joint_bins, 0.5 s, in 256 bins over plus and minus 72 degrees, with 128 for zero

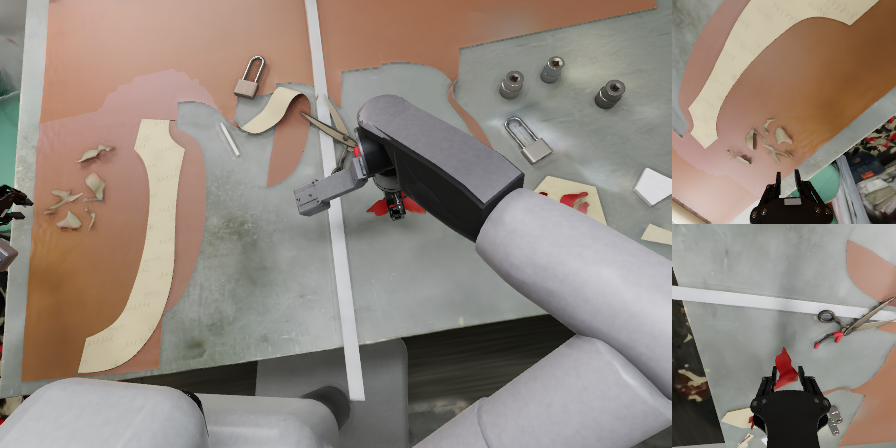R joints 133 41 -138 -104 39 29 62, 413 -196 107, 9 -2 -100, 97 24 8, 38. L joints -133 88 132 -84 10 -43 -72, 401 528 95, 27 1 -96, -74 65 -20, 24. Camera 148 -206 852, 28 14 -95, 4 -99 -13

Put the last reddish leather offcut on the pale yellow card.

129 149 128 131 101 104 140 0 128 128 128 128 128 128 128 89
